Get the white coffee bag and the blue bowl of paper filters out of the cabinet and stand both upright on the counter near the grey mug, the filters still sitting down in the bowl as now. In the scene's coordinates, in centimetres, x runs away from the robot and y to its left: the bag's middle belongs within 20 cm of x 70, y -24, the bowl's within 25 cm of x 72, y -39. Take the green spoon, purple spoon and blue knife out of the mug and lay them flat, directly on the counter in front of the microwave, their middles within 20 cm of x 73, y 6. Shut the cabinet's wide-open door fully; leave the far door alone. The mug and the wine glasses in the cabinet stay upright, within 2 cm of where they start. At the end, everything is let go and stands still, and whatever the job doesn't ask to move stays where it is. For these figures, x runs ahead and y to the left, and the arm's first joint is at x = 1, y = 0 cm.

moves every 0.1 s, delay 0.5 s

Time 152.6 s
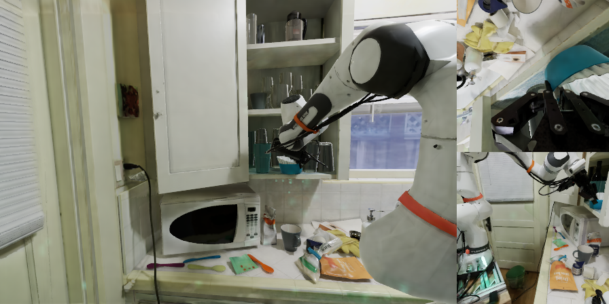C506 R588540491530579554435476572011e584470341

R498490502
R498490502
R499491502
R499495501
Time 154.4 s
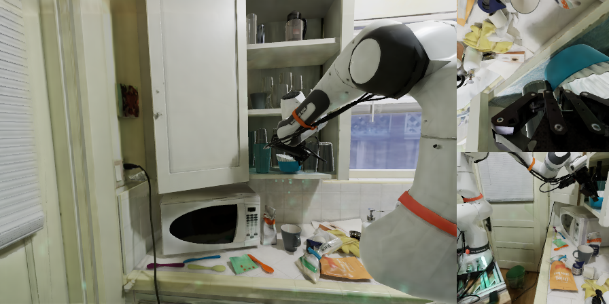C506 R587537492528580553434476571011e584470340

R487508458501506499490
R486515460502506499490
R484520461502505499490
R484530464502505500490
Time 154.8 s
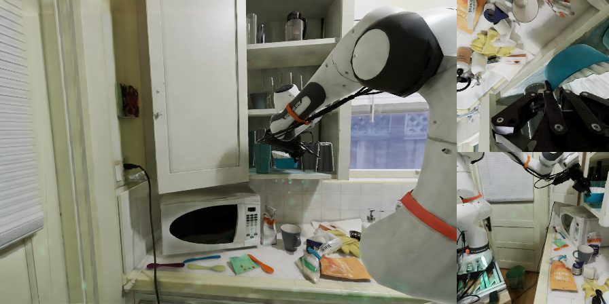C506 R579532483530580552437476573011e580469333

R484536468502504500490
R488533475502504500490
R490535482503503500490
R491537488504502500490
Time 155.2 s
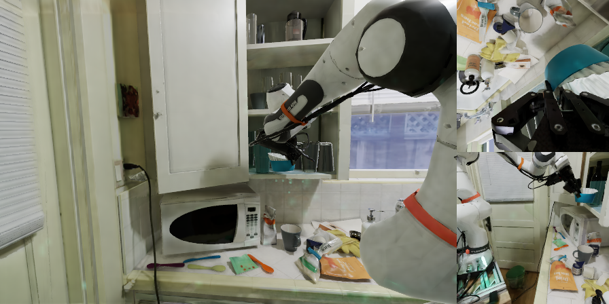C506 R573535473532580551439477576011e577470325

R492540491505501499490
R493545495505500499490
R494548498504499499490
R496547500504499500490
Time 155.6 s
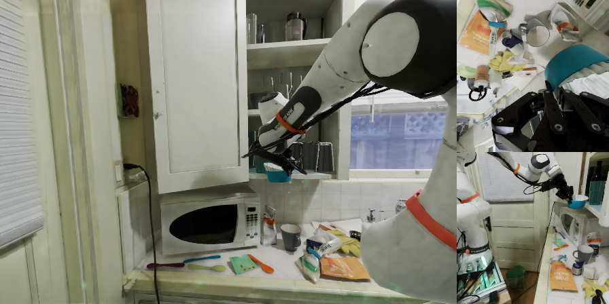C506 R566545465534581548441479578011e574470321

R496548502504499501490
R496548502504498501490
R495550502503498501490
R496537502503498502490
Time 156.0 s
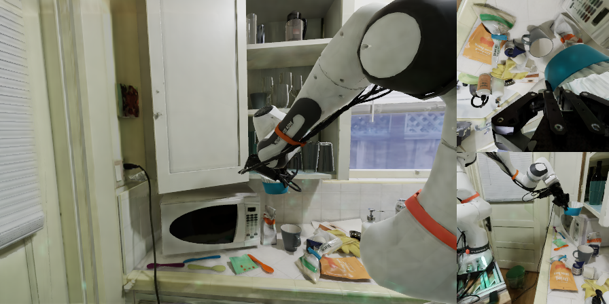C506 R562556462534581548441479578011e573470322

R495538502502497503490
R495540502503497502490
R494546501503496502490
R493553500502496503490
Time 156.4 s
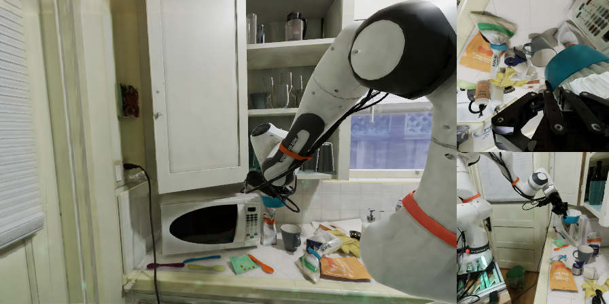C506 R560570461535580549440479577011e574470328

R492556500501495505490
R492553501500496505490
R492552503500496505490
R492551506501497504490
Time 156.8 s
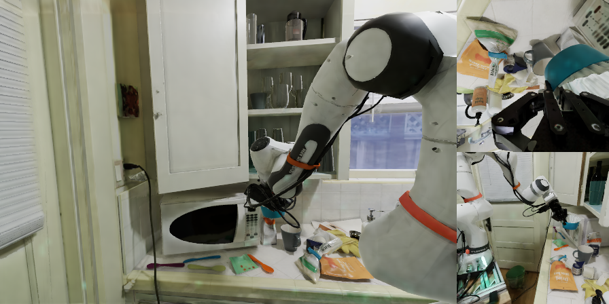C506 R560581462535579550438479576011e577471336

R493545506501497504490
R496547506500498504490
R498550505500499503490
R497541503
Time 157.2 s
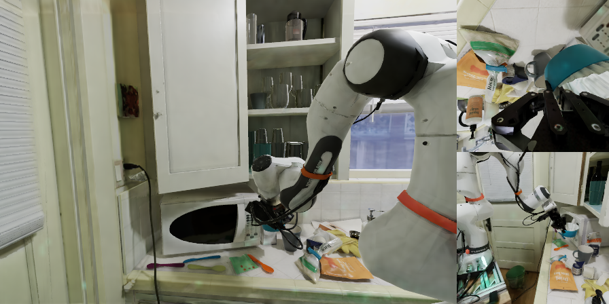C506 R559595462533579552435479573011e584472349

R496540501
R495537501
R495532500e512519525
R496529500e512518522
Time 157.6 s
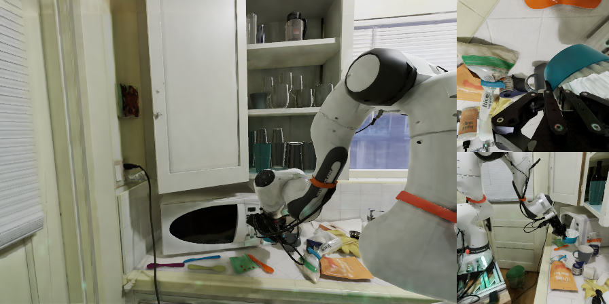C506 R560608464531579553434478572011e592477361

R497525500
R497521499501499503490
R497518498501499503490
R497516497
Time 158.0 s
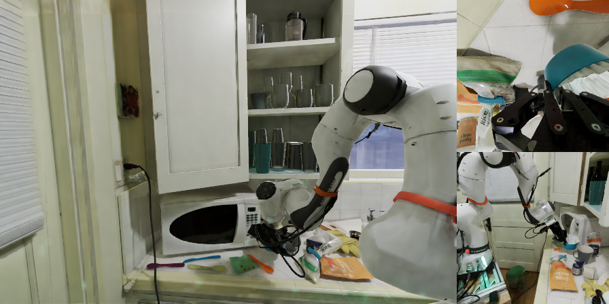C506 R561618465531579552435478572011e597483371

R496514495
R495514495
R494513494
R494512494
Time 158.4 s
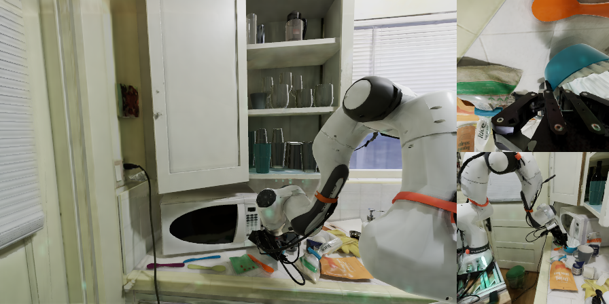C506 R562624466531579552435478572011e600488376

R494510494e504506505
R494509494e505505504
R494507494
R493506494501498502527
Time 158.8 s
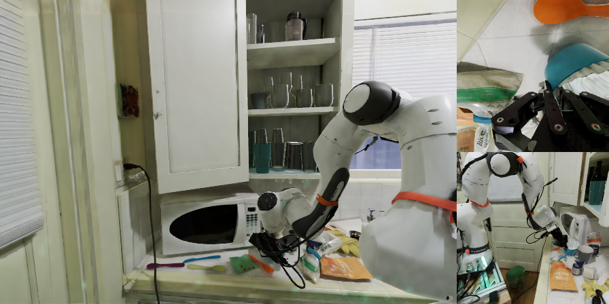C506 R562627467531580552435477573011e601490379

R493504494501498502527
R493503493501498502526
R493503493500498502517
R494504492500498502508
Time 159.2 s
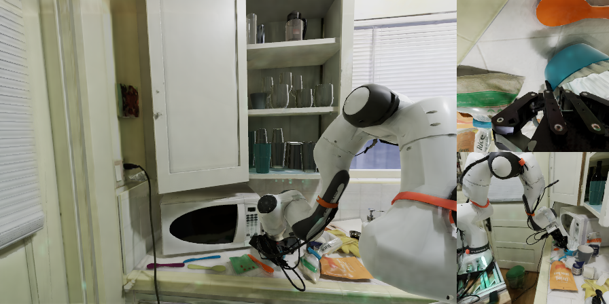C506 R562629467531579552435477573011e602492380

R495504491
R497504491
R499503493
R499501496
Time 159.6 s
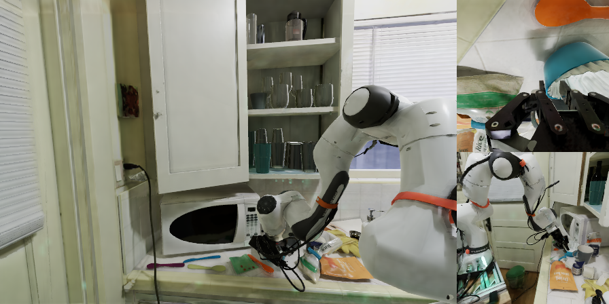C506 R562629468531579553435477572034e602492381

hold
hold
hold
hold
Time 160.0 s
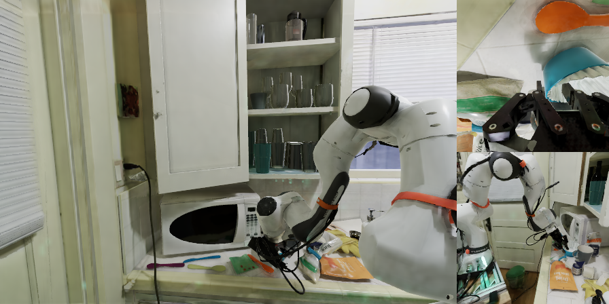C506 R561630466530579553434477572038e602492381

hold
R501498500
R501498501
R501498501
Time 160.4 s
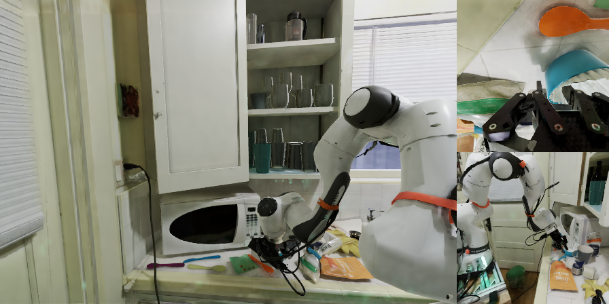C506 R561631465529580553434476572038e603492381

R501498501
R501498500
hold
hold
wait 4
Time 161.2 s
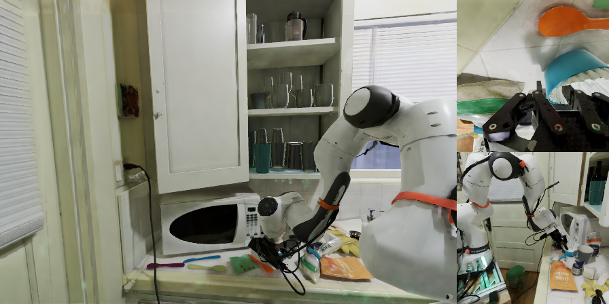C506 R560631465529580553434476571038e603492381

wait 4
R501489498
R502479495
R503470492
R503465490
R496459489500498496500
R489456489500496492500
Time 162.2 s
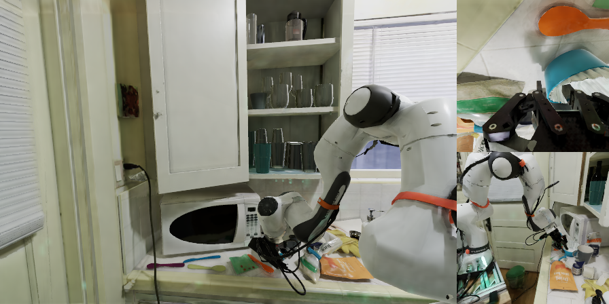C506 R560630465529580553434476571038e602491380

R475451490500491486500
R464448491499488482500
R458448493499486478500
R455449494500485476500
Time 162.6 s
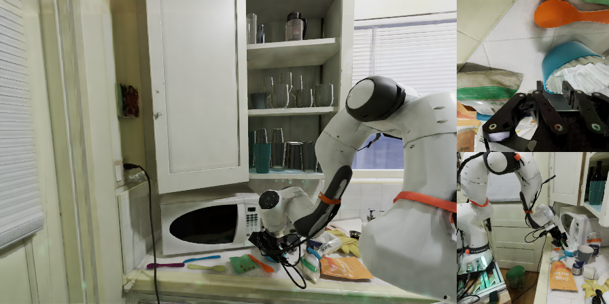C506 R560623464528580553434475571038e600487375

R452451496500484476493
R451453498499484476493
R451454499498484476493
R450455498497485477500
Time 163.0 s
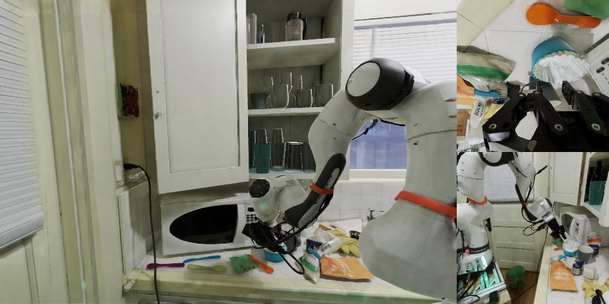C506 R552610462531577556426483565038e594480366

R449455497496485477495
R449455496496486477500
R448455495495486477500
R447456493495486478500
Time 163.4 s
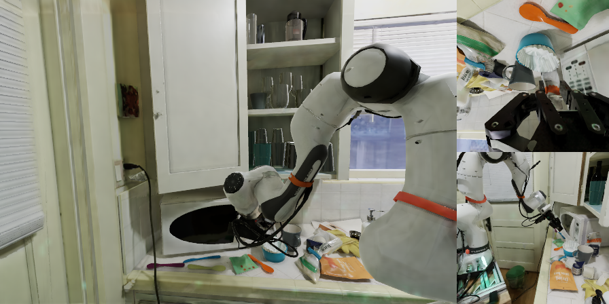C506 R537597459536569563413501550030e585477360

R447458492494486478495
R447460491493487478495
R447461491493488477494
R446461491493488477500
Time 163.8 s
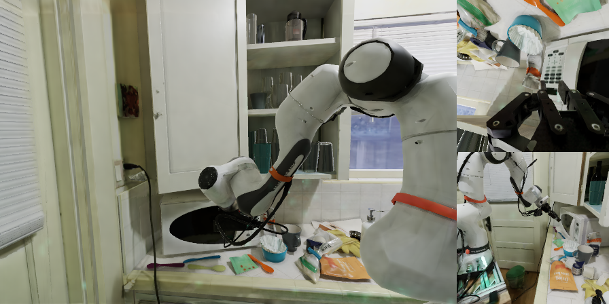C506 R522583458539560570408521533026e579476358

R445462491493488477500
R445462492493487477500
R445463492493488476495
R446464492494488476495
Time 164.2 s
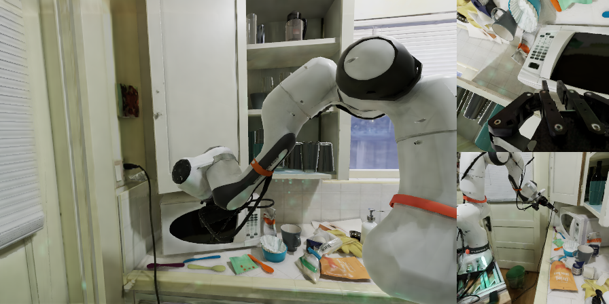C506 R505568454539551576411542518020e574477358

R446465492494489476494e467522518
R447466492494489475500
R447466492495490475500
R447466492495490475500
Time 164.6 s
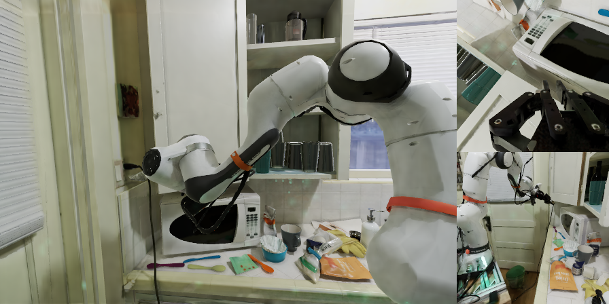C506 R488554449538544582421562503017e569479359

R447468492495491474495
R448469493495491474495
R448471495495492474493
R448473497495492474500
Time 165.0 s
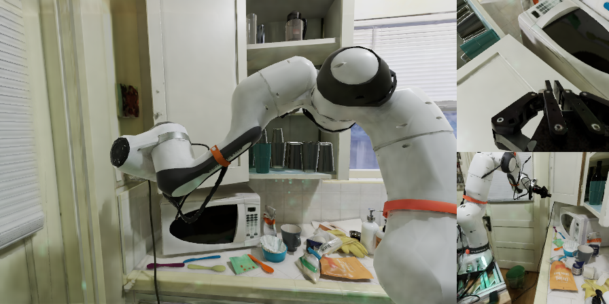C506 R471540443533536587438578491011e561482360

R450474502496493474495
R451476507496493473500
R453478516496494473500
R454480523496495474500
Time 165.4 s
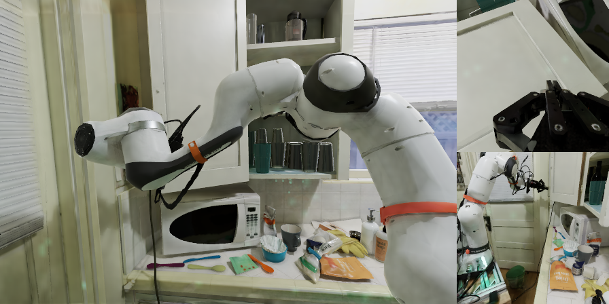C506 R454525438527528592461591484005e552486360

R468495522496498481500
R480510520495501488500
R491520517495503493500
R495522514496503496500
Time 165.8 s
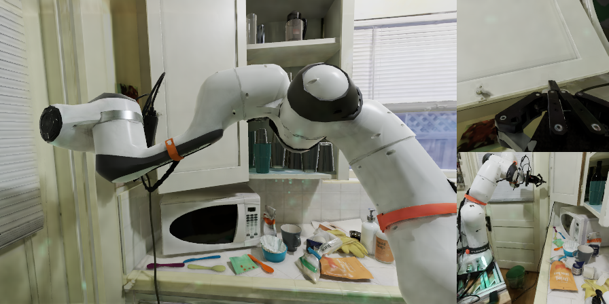C506 R438510435520520596487598482000e543492358

R497521512496503497500
R498520511497503497500
R498517509497503498500
R500513507498502499500
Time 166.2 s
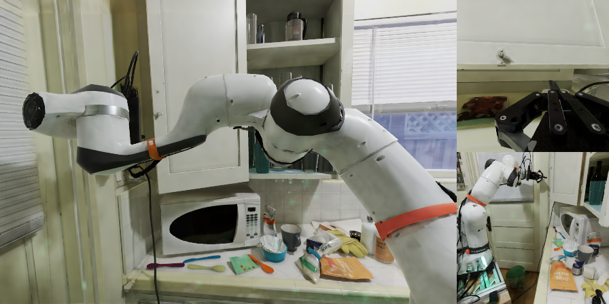C506 R429502437517517597504598483000e536498357

R501507504
R503501501
R504497499
R504496498
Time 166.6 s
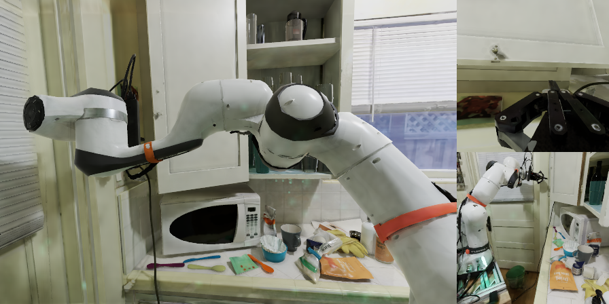C506 R428505439518518597506598480000e533500357

R503497497
R503498497
R502499498
R502499499
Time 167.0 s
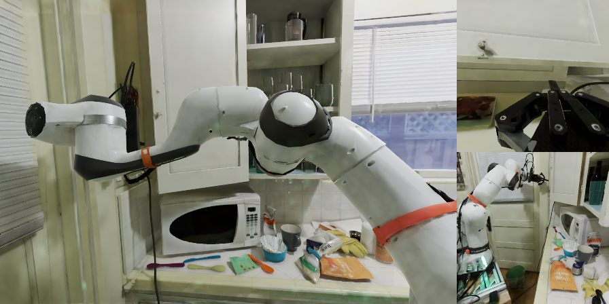C506 R427508441520520596506598479000e532503358

R502499499
R502499499
hold
hold
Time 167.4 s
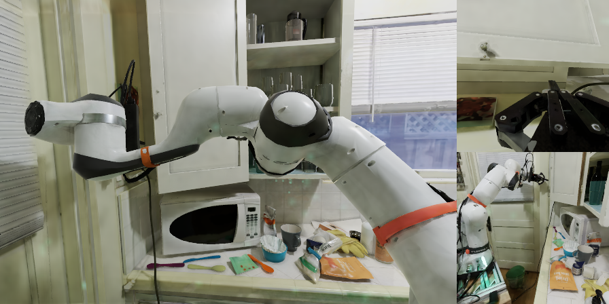C506 R428507440520520596506598479000e531503358

hold
R501502500
R501502501
hold
hold
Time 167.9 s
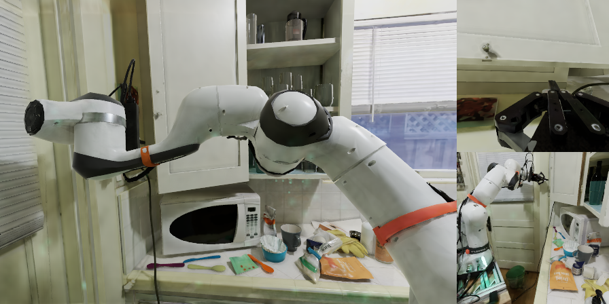C506 R428507440520519596506598479000e532503358

hold
hold
hold
hold
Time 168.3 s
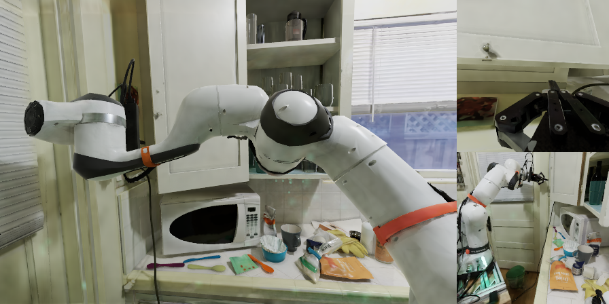C506 R428507440520519596507598479000e532502358

R502503514
R506506529
R507508537
R510511543
R512513543499500500500
R516511520498500501500
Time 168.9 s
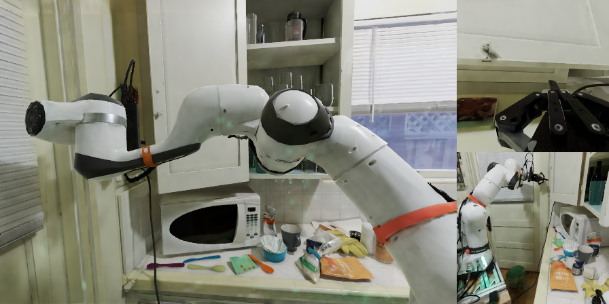C506 R429507440520519596507598479000e532502358

R520508496497501501500
R531505479496504500500
R538501469496506500500
R539498470497507499500
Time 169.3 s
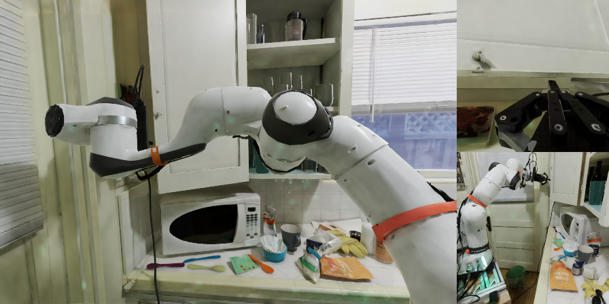C506 R433508450522519596507597479000e535502361

R543498470498508499500
R545498471498508499500
R548498471498508499500
R542498481499507499500
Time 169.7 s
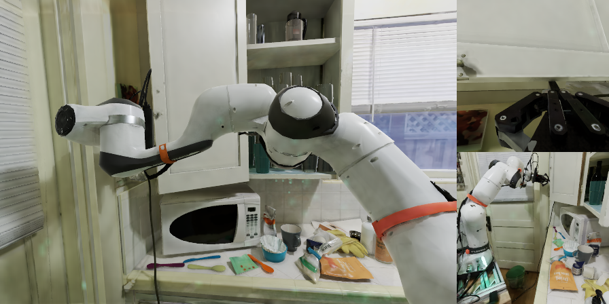C506 R435511449519524595506597474000e538499363

R544498482499507499500
R546498483499507499500
R545498477498506500500e528473474
R534495477499504500500e523477474
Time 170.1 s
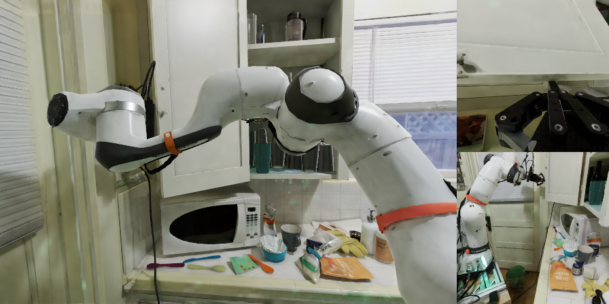C506 R442511437522529593504595469000e545491359

R534492474500504500500
R534492473499503501500
R538494473498503502500
R531493479
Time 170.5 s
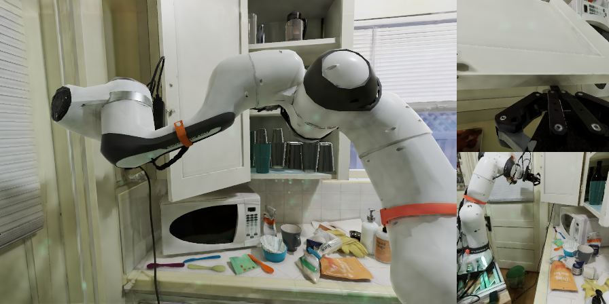C506 R453513430528533590503594465000e551485355

R531491480500502502500
R533492480500502502500
R536493478499502502500
R529490483
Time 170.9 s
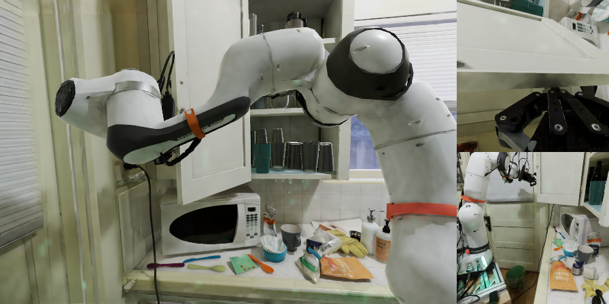C506 R464513421533536587502592461000e558479348

R531487483501501502500
R534487484500501501500
R539487483499501501500
R531485487
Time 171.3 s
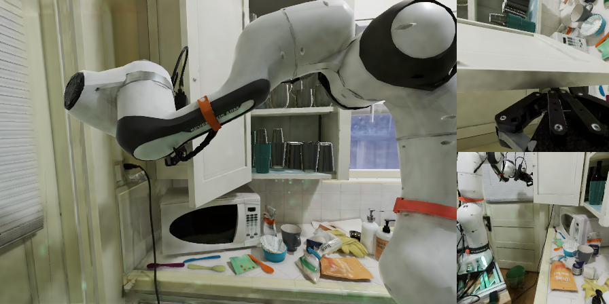C506 R475515414537539584500591458000e565473337

R533484487500499501500
R534485486499499501500
R537487485498500502500
R529487488
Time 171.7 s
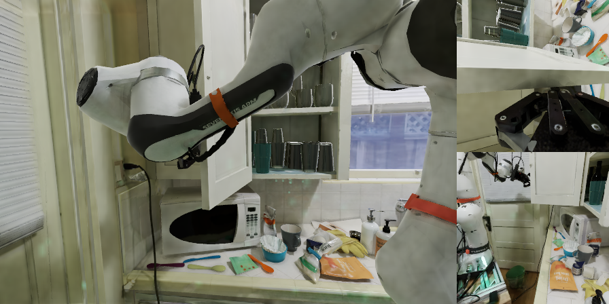C506 R485517409541542581497589455000e571471322

R529488489499499502500
R531490490498498501500
R535491490497499501500
R527491492498498501500
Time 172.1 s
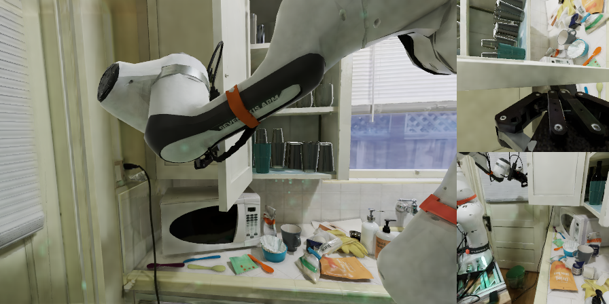C506 R498517405545544578495588453000e577471308

R528490494498498502500
R529491495497498502500
R534492497497499502500
R526491497497498502500
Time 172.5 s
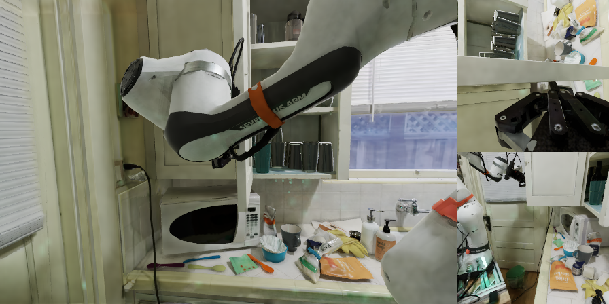C506 R511517402549546574492587452000e583473299

R527492499497498502500e521512478
R528492501497497501500e520513479
R533492503497498501500
R525491503498497501500
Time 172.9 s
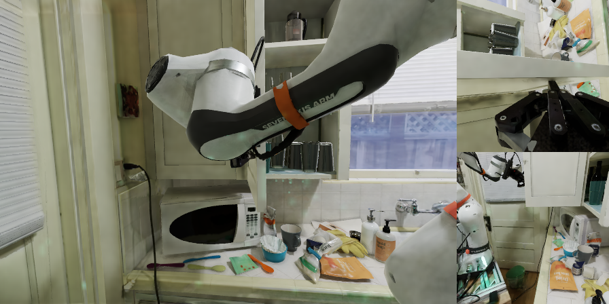C506 R523517401552548571489586450000e590475292

R526492505498498502500
R527492507498498502500
R531493510497498502500
R523492509498497502500
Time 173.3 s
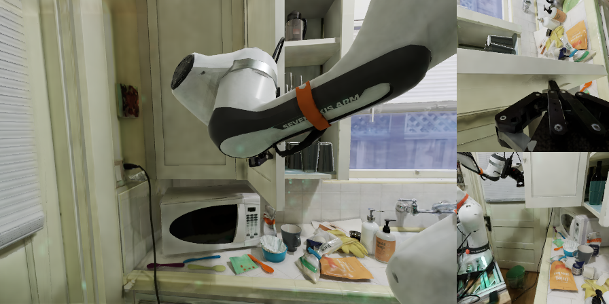C506 R535518401555551566486584448000e595478287

R524491512498497501500
R525490515499497501500
R530489519499498500500
R524487519
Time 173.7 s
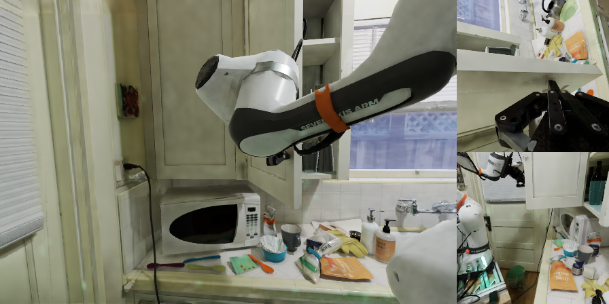C506 R548518402558553562483583447000e599481282

R525486522500497499500
R527485526500497499500
R532484530500498499500
R525484527
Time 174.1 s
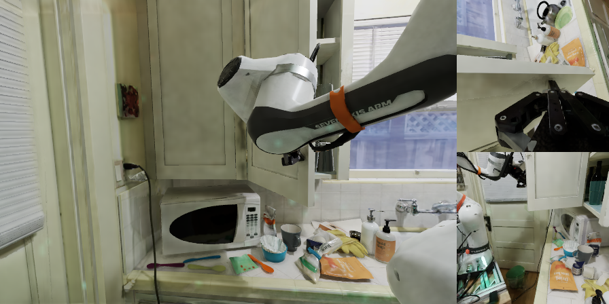C506 R559520404559556558478580444000e602483280

R526484529500498499500
R526484532501498499500e491496504
R529484536501498499500e489494507
R523484533501497498500
